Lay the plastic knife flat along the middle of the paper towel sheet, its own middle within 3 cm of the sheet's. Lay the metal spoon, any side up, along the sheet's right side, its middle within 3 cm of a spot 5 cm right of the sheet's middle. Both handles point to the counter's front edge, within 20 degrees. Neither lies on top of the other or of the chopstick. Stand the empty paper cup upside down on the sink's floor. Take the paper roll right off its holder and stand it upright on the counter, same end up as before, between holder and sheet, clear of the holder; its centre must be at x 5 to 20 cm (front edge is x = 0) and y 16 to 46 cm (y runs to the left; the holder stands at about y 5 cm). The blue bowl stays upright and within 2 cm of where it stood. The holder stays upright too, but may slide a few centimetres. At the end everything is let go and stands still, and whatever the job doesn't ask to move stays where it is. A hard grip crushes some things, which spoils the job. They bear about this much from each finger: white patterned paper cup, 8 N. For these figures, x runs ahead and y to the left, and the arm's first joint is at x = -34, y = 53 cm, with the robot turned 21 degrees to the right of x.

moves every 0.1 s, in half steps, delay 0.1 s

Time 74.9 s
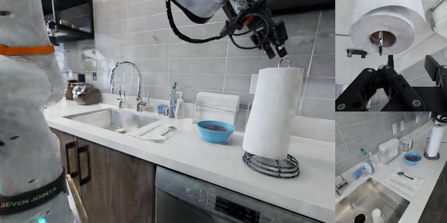C512 R592484391560580501498500600051e445429339

R504542497
R507538495
R507530495
R504526497
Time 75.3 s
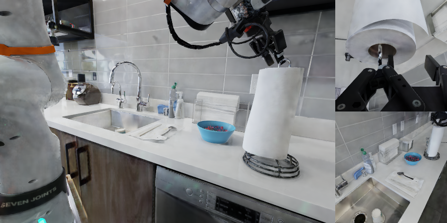C512 R591490391559581502497500600051e446429339

R504524497
R504524497
R507524495
R507524495499504496500
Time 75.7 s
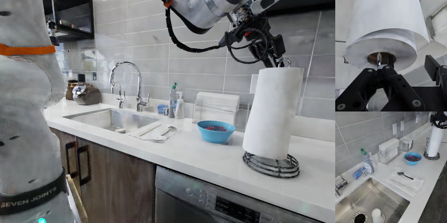C512 R591493392559581502497500600051e446429339

R509518495499504496460
R507512495499504496460
R507508495499504496460
R507504495499506496462
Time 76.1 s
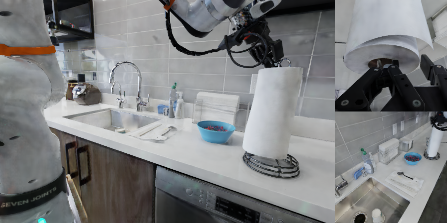C512 R591495391559581502496500600029e447429339

R507504495498506498472
R507506495498504498479
R504506497500504498479
R504506499500502498479
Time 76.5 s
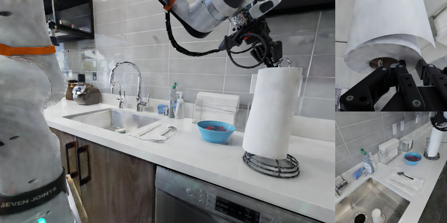C512 R592495391560580501498500600021e447429339

R504506499
R502506500
R502506500
R502506500
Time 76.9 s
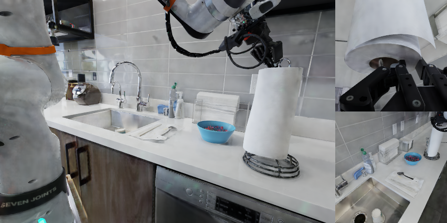C512 R592495391561580501499500600021e447430339

R500506500
R500506500
R500506502
R498506502
R498506502
R498506502
R498506502
R498506502
R498506502
R498506502
R498506502
R498506502
R498506502
